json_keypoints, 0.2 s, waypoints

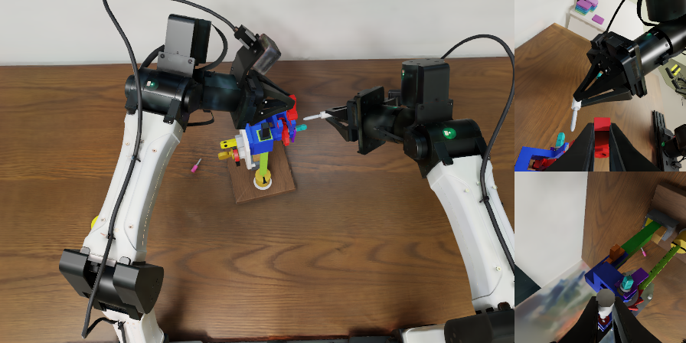R 415 -107 299, 51 61 -60, -68 -15 -72, 11. L 398 -16 377, 7 -93 -35, -90 -21 38, 10. Camera 50 42 932, 38 -1 -93, -3 -100 0
{"right": {"points": [354.2, -181.0, 371.1, 425.8, -105.1, 309.8, 405.0, -109.7, 287.6]}, "left": {"points": [389.0, 95.7, 419.7, 383.9, -19.5, 383.0, 411.2, -13.0, 371.6]}}

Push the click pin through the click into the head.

{"right": {"points": [354.4, -181.2, 370.9, 422.2, -106.1, 305.6, 408.7, -109.1, 291.2]}, "left": {"points": [401.1, 97.0, 406.7, 403.8, -15.3, 363.3, 421.7, -10.2, 356.0]}}
